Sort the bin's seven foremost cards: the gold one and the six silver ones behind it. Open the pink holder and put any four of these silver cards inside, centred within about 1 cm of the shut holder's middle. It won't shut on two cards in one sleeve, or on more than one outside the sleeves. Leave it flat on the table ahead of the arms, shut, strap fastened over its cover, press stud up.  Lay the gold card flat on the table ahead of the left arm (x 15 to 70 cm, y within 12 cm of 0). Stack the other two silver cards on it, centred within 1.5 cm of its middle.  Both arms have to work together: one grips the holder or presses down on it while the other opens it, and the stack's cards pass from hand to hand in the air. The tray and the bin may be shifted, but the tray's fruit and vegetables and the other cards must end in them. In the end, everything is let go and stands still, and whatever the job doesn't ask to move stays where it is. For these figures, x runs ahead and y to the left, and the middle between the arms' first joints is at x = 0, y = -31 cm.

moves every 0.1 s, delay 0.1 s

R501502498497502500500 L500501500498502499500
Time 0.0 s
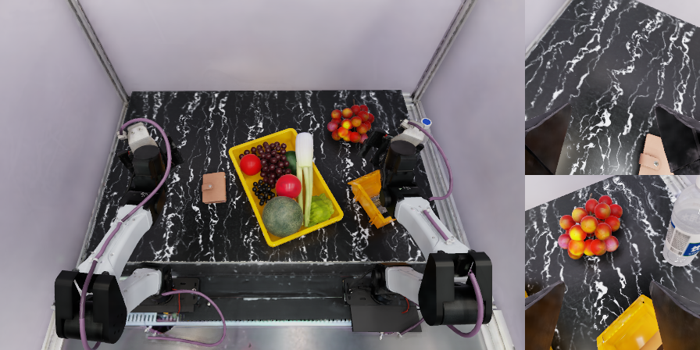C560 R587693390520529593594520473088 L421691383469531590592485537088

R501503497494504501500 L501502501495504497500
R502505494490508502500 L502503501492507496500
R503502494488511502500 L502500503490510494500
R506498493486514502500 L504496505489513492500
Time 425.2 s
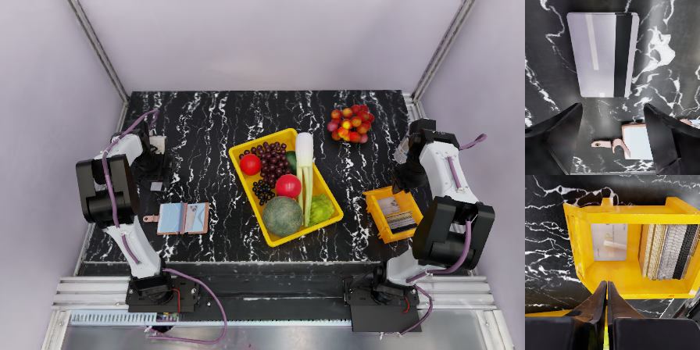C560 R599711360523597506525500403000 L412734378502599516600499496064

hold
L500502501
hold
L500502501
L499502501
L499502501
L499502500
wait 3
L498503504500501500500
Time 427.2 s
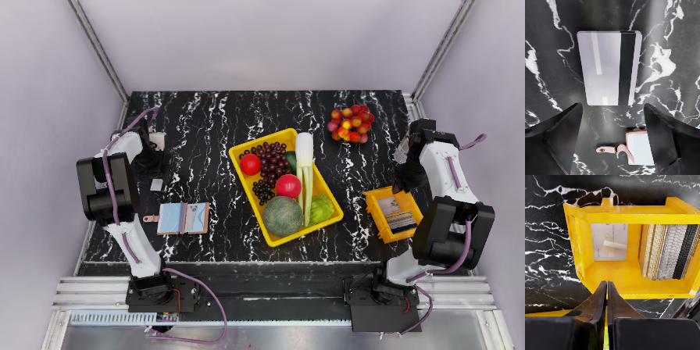C560 R599711360523597506525500403000 L411734381501598519600500495064

L498512499
L498513497
L498514496
L499515496498502500500
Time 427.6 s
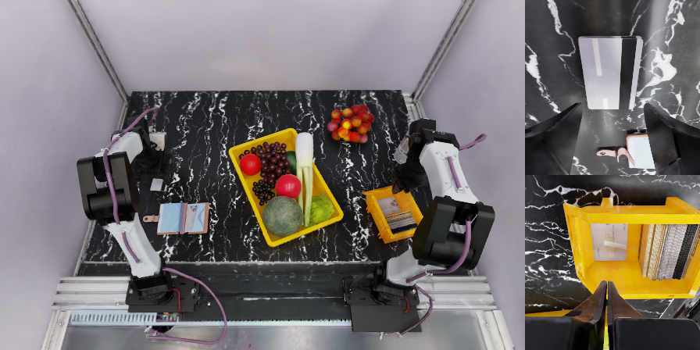C560 R599711360523597506525500403000 L411734382501598520600500495064

L499515495497502499500
L499514493497502499500
L499514491496502499500
L500513491496502499500
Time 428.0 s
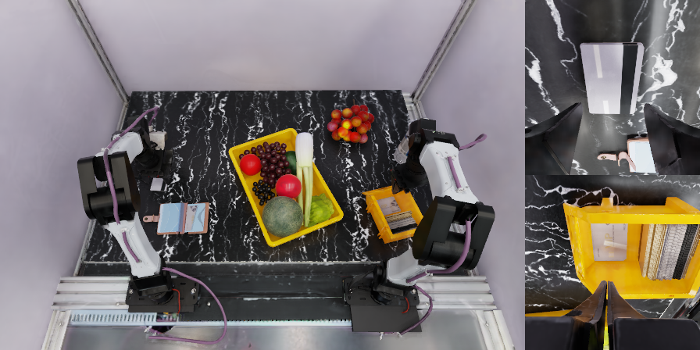C560 R599711360523597506525500403000 L411735383500598521600501494064

L500513490496502499500
L500513490496502499500
L500512491496502499500
L500508493497501499500
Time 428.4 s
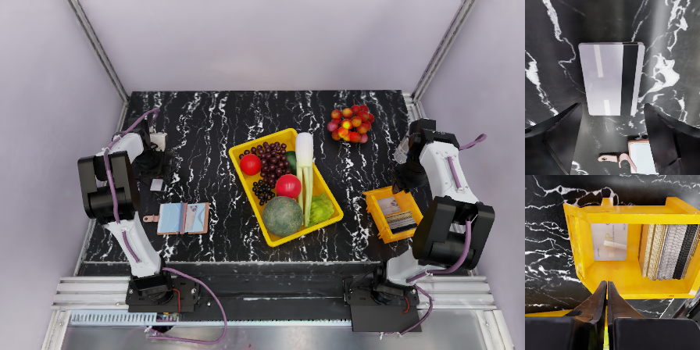C560 R599711360523597506525500403000 L410737382501598519600501493064

L500503497
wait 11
L500499498
hold
hold
hold
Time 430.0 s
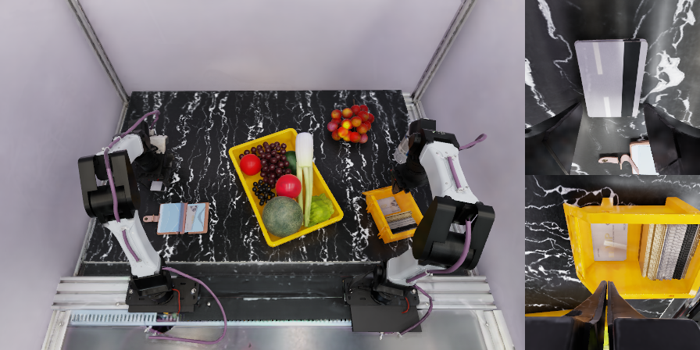C560 R599711360523597506525500403000 L410738381502598518600500493064

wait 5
L500499499
L500498499
L500498500
L500498500
L500498500
L500498500
L500498500
L500498501
L499498503
L499498504
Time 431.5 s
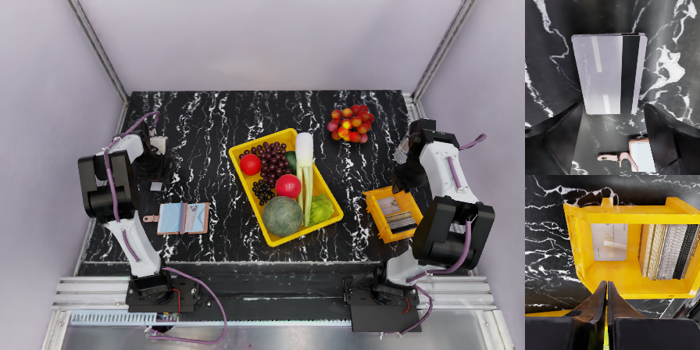C560 R599711360523597506525500403000 L411738380502599516600499493064

L499498504
L499498504
L499498503
L499498503
L499498503
L499497503
L499497503
L499497503
L499497503
L499497503
L499497503
L499497503
L500497503
L500497503
L500497503
L500497503
L500498502
hold
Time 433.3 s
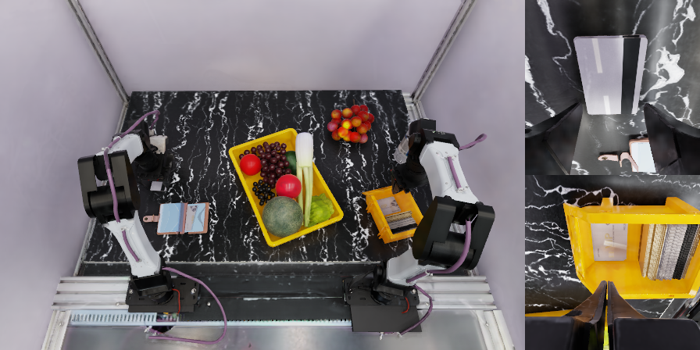C560 R599711360523597506525500403000 L410737381502598517600499493064

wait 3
L501496499
L500492499
L500492499
L500494500
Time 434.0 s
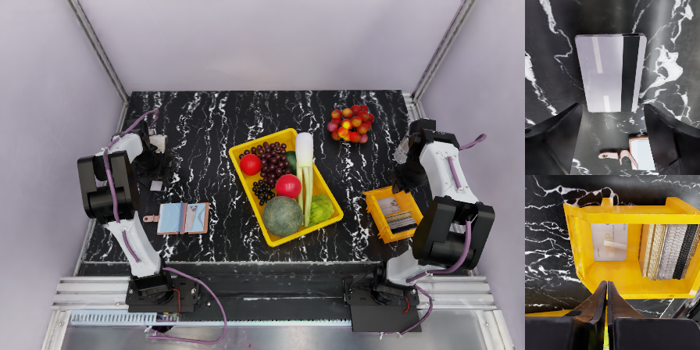C560 R599711360523597506525500403000 L410736381502598517600500493064

L500500499
L501504499
L501507499
L501508499
L500510499
L501512499
L500512499
L501512498
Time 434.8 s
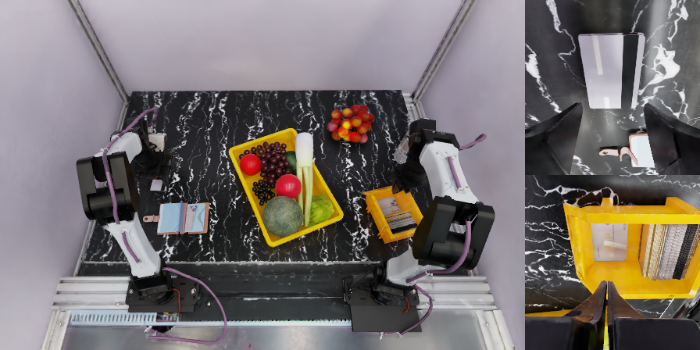C560 R599711360523597506525500403000 L410735382501598518600500493064

L501512497
L501512497
L501512496
L501512496
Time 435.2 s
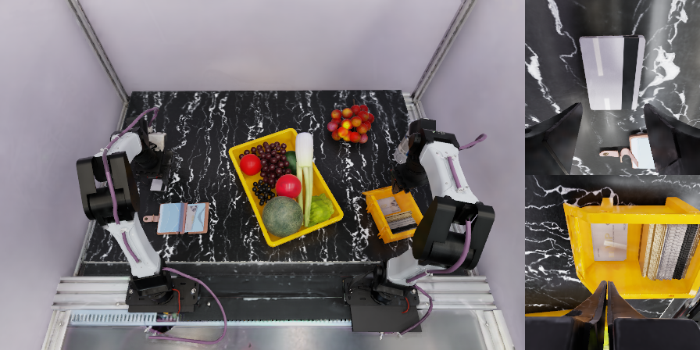C560 R599711360523597506525500403000 L410735382501598519600500493064

L501512496
L501511495
L501509496
L501507497
